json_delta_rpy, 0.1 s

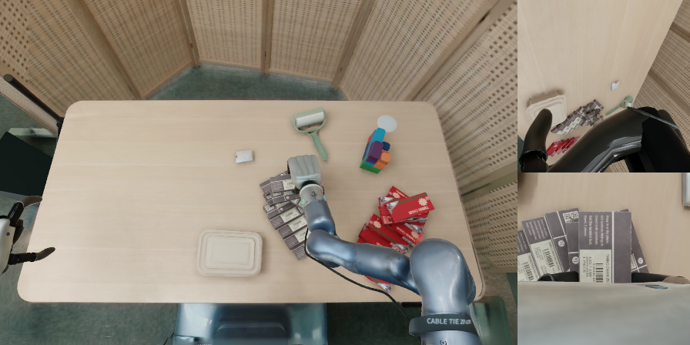R 502 -122 90, -7 34 -94, 98 18 -1, 49, tips -19 92 121, -37 132 137, -41 83 88, -49 72 68, -62 80 53. L 323 440 295, 50 -48 -72, 85 13 51, 99, tips 18 66 136, 29 151 139, 31 77 82, 45 70 68, 61 81 61. Camera 223 -27 897, 36 1 -93, 2 -100 0

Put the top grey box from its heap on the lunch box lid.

{"right": {"position": {"x": -1.0, "y": 0.0, "z": -1.5}, "rotation": {"roll": 0.0, "pitch": 0.1, "yaw": 0.0}, "grip": 0.27}}
